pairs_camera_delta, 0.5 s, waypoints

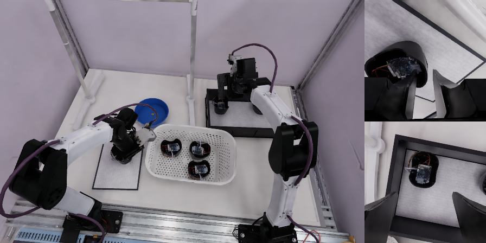R 203 -121 948, -14 -20 97, 99 -13 11, 78. L -221 145 885, 14 47 87, 53 71 -46, 23. Camera 874, 3 -56 -83

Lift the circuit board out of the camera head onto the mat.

R: position x=+0 y=+0 z=+0 rotation rx=+0.0 ry=+0.0 rz=-0.1 grip=-1 | L: position x=+0 y=-36 z=-35 rotation rx=+10.7 ry=-3.1 rz=-11.4 grip=+21
